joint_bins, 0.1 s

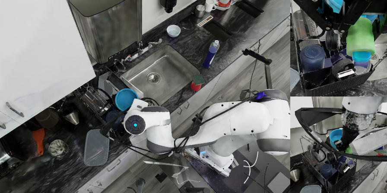R joints 16 -21 30 -134 -18 119 68, 378 288 507, 38 -26 -89, -30 -94 15, 41. Camera 49 510 1491, 34 -31 -89, -67 -74 0

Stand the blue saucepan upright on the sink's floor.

128 124 123 125 130 129 123 3
